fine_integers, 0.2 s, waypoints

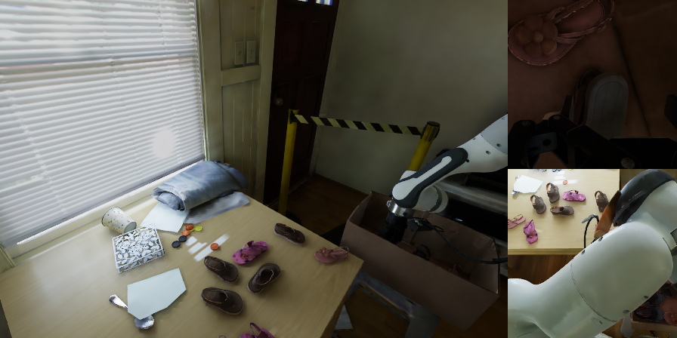R 483 -127 -40, -16 36 -92, 7 93 35, 88. Camera 176 702 754, 73 -45 -52, -51 -86 3
48285,-12739,-3975,-644,-29164,-5417,8820

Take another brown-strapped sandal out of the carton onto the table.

48367,-12663,-7194,-546,-29456,-4768,8820
